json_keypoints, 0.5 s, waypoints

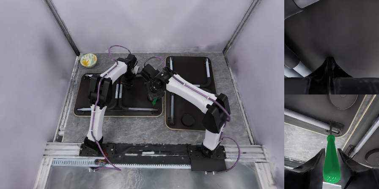R 267 -15 165, 29 15 -94, 34 -94 -4, 21. L 414 156 23, 10 -3 -99, -35 -94 -1, 0. Camera -134 17 944, 47 4 -88, 2 -100 -3
{"right": {"points": [231.7, -33.1, 278.6, 259.9, 4.0, 166.2, 274.0, -34.7, 164.5]}, "left": {"points": [402.6, 158.9, 142.8, 410.9, 146.5, 23.3, 417.9, 165.2, 23.5]}}

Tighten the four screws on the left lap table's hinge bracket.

{"right": {"points": [226.0, -17.5, 265.5, 262.0, -7.6, 151.0, 258.9, -27.4, 150.1]}, "left": {"points": [404.0, 158.9, 118.2, 410.1, 146.7, -1.5, 417.1, 165.4, -1.3]}}
